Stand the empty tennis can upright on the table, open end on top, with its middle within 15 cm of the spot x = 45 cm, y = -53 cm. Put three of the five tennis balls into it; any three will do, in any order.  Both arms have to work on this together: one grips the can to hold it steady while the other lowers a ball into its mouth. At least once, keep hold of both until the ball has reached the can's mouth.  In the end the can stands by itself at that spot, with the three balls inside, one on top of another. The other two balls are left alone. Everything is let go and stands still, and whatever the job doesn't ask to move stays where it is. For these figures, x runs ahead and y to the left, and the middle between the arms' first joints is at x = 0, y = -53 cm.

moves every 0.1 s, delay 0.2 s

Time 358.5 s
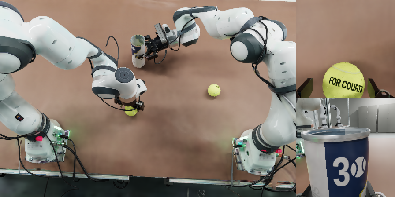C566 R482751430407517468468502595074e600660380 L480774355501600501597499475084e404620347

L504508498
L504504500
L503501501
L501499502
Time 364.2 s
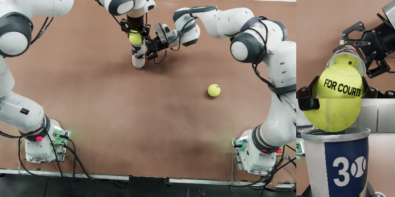C566 R482751430407517468468502595074e600660380 L486724430499600500597501476063e397622358

L508512508
L507511507
L506507506
L504502504
L503498503
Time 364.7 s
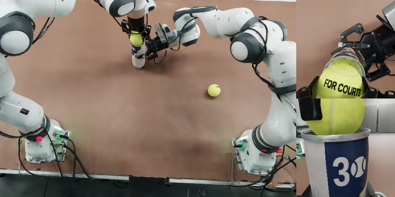C566 R482751430407517468468502595074e600660380 L487727432500600500597500476063e397623359

L502496503
L500496501
L499498500
L498499499
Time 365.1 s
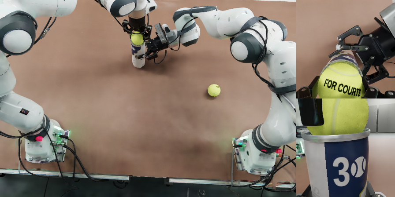C566 R482751430407517468468502595074e600660380 L488727433501600500597500475063e398624360

L498500498
L498500498
L498500498
L498500498
L498500498
hold
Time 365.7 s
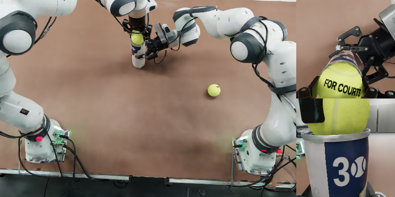C566 R482751430407517468468502595074e600660380 L488727433500600500597500475063e398624360

L499499499500499500522
L500499499500499500522
L500499499500499500522
L500499500500499500515
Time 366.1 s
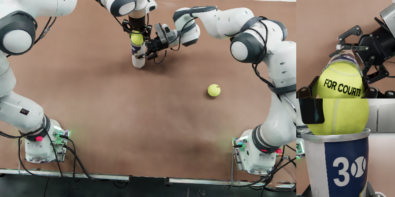C566 R482751430407517468468502595074e600660380 L488727433500600500597500475069e398624360

hold
hold
hold
hold
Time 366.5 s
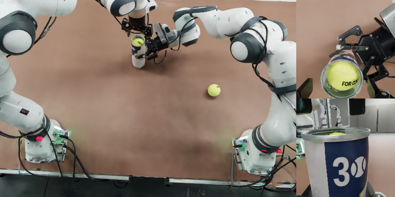C566 R482751430407517468468502595074e600660380 L488727433500600500597500475085e398624360

hold
hold
hold
hold
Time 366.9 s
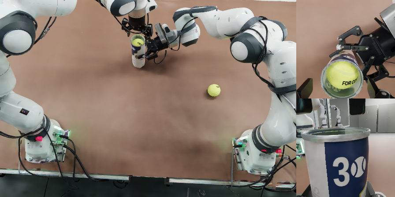C566 R482751430407517468468502595074e600660380 L488726433500600500597500475084e398624360

hold
hold
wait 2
R501500500500500500514 L500494499
R501500500500500500510 L500489499
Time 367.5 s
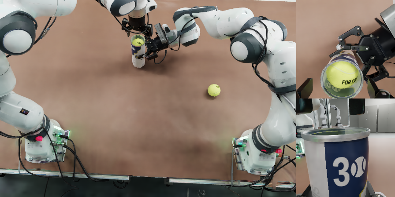C566 R482751430407517468468502595074e600660380 L488726433500600500597500476084e398624360

R501500501500500500510 L500478499
R502499501500500500507 L499469499
R501496503 L498461497
R500494504 L497456495
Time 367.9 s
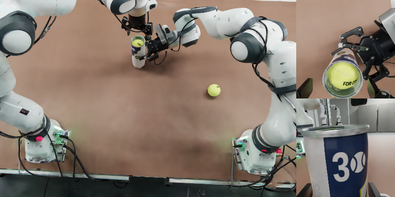C566 R483753429407518468468503595084e600660380 L488722433499600500597501476084e398623359

R508492507 L493455491
R517490510 L490456488
R534487515 L484460484498502498500
R548483518 L479463482498503498500
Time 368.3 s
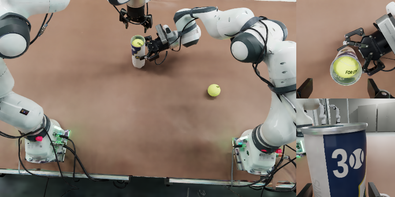C566 R484753430407518469469503595084e601659381 L486709432498600501597502478084e396620355

R561477520 L474468482499503498500
R567472520 L470473481
R561468516 L470480481
R552466511 L471485482
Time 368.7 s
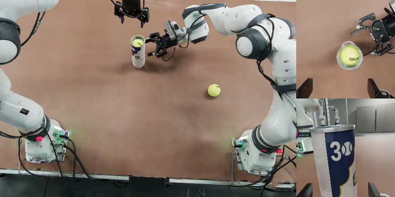C566 R499750437406517470470503595084e608657382 L481696428499600501597501477084e392617347

R537469504 L476491485
R526474500 L481495488
R514481496 L487500492
R508487494 L491504495
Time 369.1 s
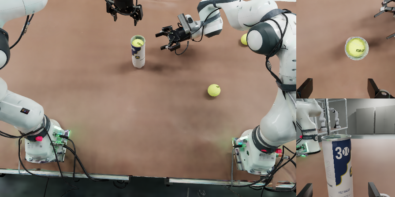C566 R513743442406516470470502595084e614652382 L475691424499600501597501477084e389614341

R505490494 L494505497
R504492495 L495506497
R504491496 L495505498
R504491496 L495505498
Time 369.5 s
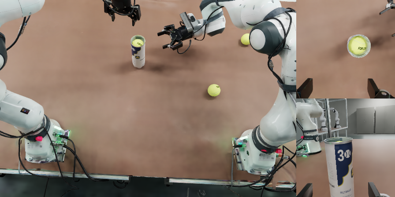C566 R514742442406517470470502595084e615650381 L474690423499600501597501477084e388614339

R503492497 L496504499
R502494498 L498502499
R500497498
R499500498 L503500500
